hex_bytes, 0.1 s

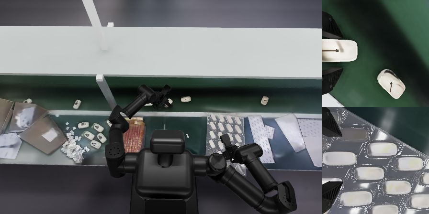R 415 1321 295, -6 98 17, 94 0 33, 85. L 46 1343 719, 30 91 29, 73 -2 -69, 60. Camera 1363, -1 89 45, 100 1 0

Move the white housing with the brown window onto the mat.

8008008008008008003588248097C07F97F77F512A
